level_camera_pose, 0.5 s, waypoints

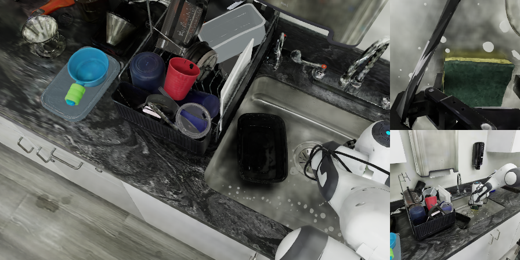R 493 1129 359, 16 99 5, -30 0 95, 84. Camera 1000, 0 92 40, 100 0 0
R623782340516599505470500595084

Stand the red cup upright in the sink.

R604738339513599504446503584083
